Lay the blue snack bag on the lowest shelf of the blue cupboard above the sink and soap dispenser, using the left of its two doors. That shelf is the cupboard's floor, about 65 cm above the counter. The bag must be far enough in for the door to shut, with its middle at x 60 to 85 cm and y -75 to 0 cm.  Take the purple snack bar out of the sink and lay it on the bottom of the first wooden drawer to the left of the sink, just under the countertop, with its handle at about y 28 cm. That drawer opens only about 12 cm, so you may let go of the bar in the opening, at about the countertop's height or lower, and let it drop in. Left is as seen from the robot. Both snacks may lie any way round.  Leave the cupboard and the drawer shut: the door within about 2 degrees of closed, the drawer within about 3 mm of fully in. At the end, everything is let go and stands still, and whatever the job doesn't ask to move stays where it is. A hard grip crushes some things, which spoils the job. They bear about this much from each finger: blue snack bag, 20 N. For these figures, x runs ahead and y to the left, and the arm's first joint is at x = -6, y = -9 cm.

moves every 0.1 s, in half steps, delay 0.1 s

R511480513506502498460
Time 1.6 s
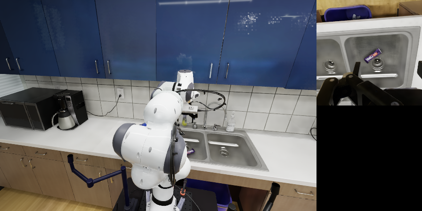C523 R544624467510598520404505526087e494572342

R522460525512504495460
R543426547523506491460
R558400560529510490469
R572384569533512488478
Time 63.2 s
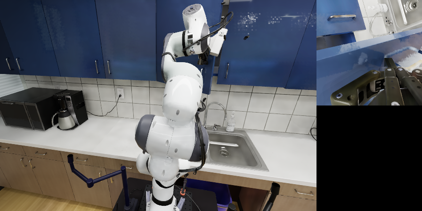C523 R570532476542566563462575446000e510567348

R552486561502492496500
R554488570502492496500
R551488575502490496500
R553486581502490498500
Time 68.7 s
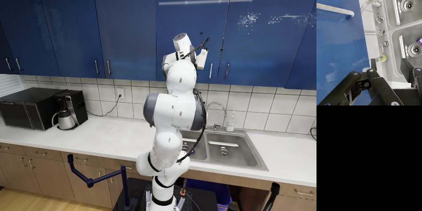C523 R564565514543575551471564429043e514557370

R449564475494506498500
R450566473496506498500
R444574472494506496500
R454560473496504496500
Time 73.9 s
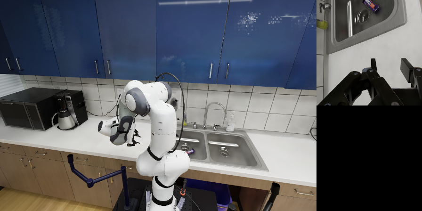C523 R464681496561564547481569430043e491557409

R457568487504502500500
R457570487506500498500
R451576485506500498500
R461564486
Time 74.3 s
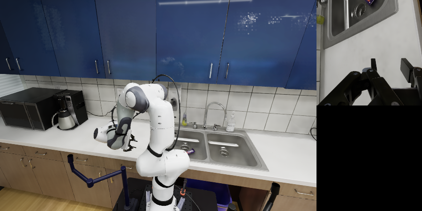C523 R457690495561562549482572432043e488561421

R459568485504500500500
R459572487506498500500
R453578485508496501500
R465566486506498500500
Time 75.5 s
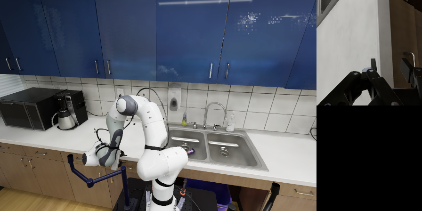C523 R436719488556555562487580441043e468584443

R467568486510494501500
R467572488510494501500
R461578490512494503500
R471564490510496503500
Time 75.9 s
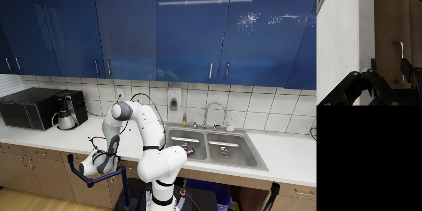C523 R429729486552552568489583445043e460594445

R484570505508496501500
R497576522508496501500
R504580534508496501500
R508566529
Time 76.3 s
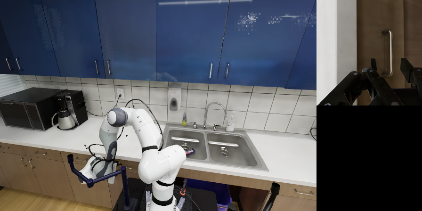C523 R425739487549548572491586449043e454603446

R516554527
R518540527
R520530529
R520524525
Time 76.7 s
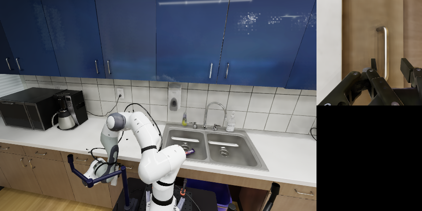C523 R427746493549545574492587452043e452611448

R519524519
R517522513496500504500
R517522509494502504500
R518522507494502506500
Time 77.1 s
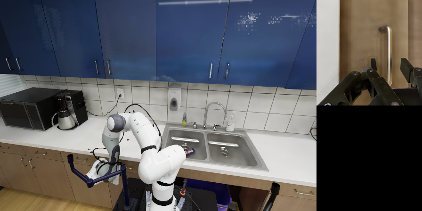C523 R429748497549544575493588453043e452613449

R518522507494502506500
R518522507494502506500
R516518505494502504500
R512516499494502504500
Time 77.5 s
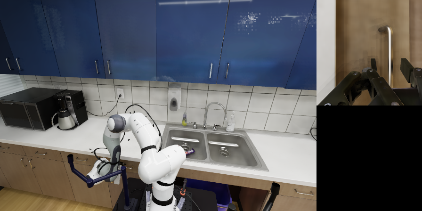C523 R430750499549544575492588453043e452614450

R510514497494500504500
R508512495494500504500
R508510493494500504500
R508510493492502503500
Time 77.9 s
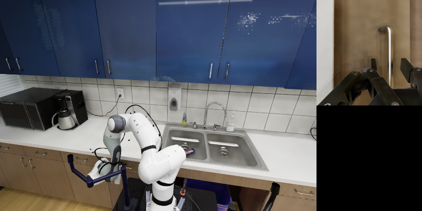C523 R431751499549544575492588453043e453614450

R510508495494502504500
R510504495
R508500495
R504496494
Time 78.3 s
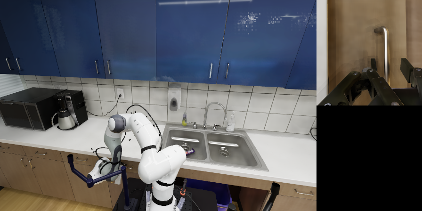C523 R431752499549547573491587451043e453614451

R500492496
R498492496
R498490498
R498490498
R498492500
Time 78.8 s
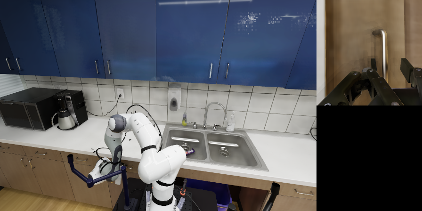C523 R432753499549547573491586450043e454614451

R500494500
hold
hold
hold
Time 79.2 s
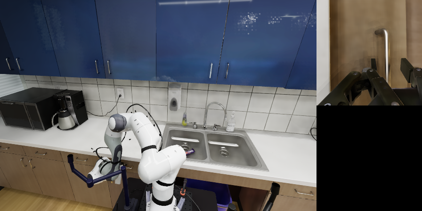C523 R432752499549547573491586451043e454613451

hold
R500500500500500500460
R500500500500500500460
R500500500500500500461
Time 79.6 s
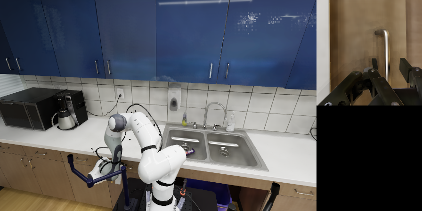C523 R432752499549547573491586451035e454613451

R500500500500500500470
R500500500500500500480
R500502498500500500488
R500506496498500500492
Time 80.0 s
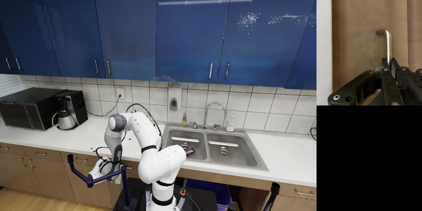C523 R432751499549547574491587451009e454613450

R500506496498500500492
R500506496498500500492
R500506496
R500506496
R500506496
R500506496
R500506496
R500506496
R497506486
R496506474
R490506443
R483506415
R484504411
R480504399
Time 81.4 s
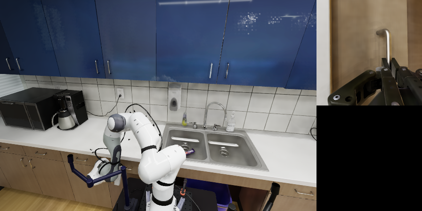C523 R431751496549547573490587451009e453612449

R480504401
R484504411
R487504427
R488504441
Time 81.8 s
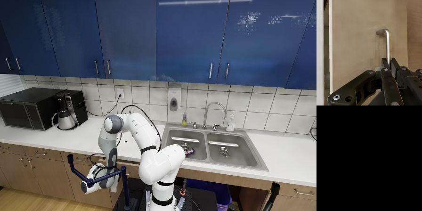C523 R428751481549548573491586450009e448612445

R491504453
R492504461
R494504466
R494504470
